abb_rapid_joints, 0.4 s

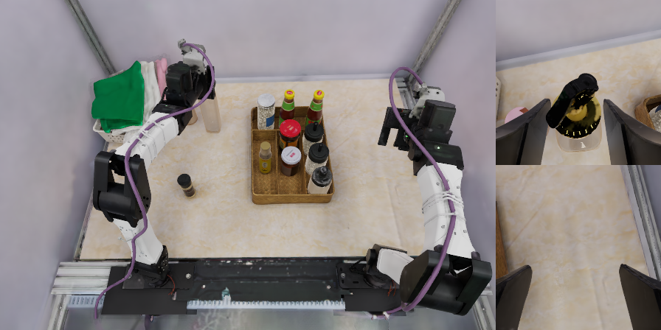R joints -13 64 61 -32 -1 -1, 328 -378 227, 79 -17 -59, -20 -98 0, 87. L joints -14 103 81 7 -1 0, 544 180 234, 94 -21 -27, -22 -98 -1, 54. Camera -175 13 952, 50 4 -87, 1 -100 -4
T_ROB_R: MoveAbsJ [-12.6,63.7,60.8,-32.0,-0.7,-0.7], vmax, fine, tool0;
T_ROB_R: g_MoveTo 87.4;
T_ROB_L: MoveAbsJ [-13.9,102.7,80.7,7.3,-1.0,0.2], vmax, fine, tool0;
T_ROB_L: g_MoveTo 54.3;

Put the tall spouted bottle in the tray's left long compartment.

T_ROB_R: g_MoveTo 88.3;
T_ROB_L: MoveAbsJ [-13.9,102.7,80.7,7.4,-0.9,0.3], vmax, fine, tool0;
T_ROB_L: g_MoveTo 12.0;
